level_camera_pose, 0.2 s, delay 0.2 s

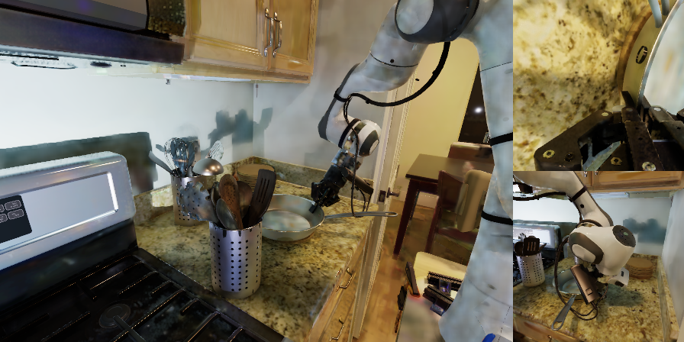R 210 402 801, -52 84 -16, -79 -54 -29, 8. Camera 452, 1 31 95, 100 -2 0
R553601450448584484421446471008

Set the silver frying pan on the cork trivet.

R553601448448583482421445473000
